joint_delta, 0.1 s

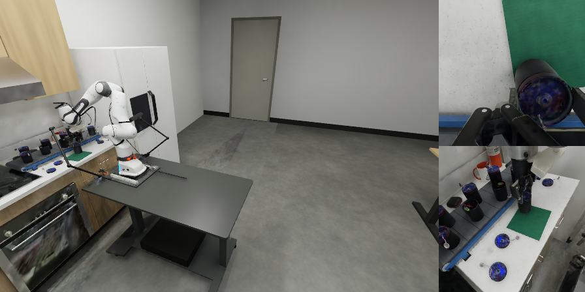R joints 108 -21 -104 -132 -29 133 23, 516 34 268, 0 1 -100, -1 100 1, 60. Camera -1264 1089 1081, 33 -83 -45, -93 -37 0

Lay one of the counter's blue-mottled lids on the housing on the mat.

R500500500499500501500466
